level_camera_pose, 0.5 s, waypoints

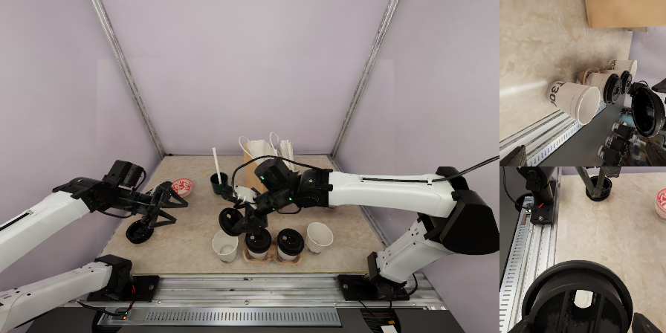R -39 435 281, -78 62 0, 0 1 100, 77. L -236 460 314, 79 60 12, 59 -80 9, 94. Camera 663, 0 64 77, 100 0 0
R490609320422562500500501600077 L441615329579560512559420509094

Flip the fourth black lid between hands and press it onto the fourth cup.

R484620317468595500501501600065 L412629327539592503591462518095
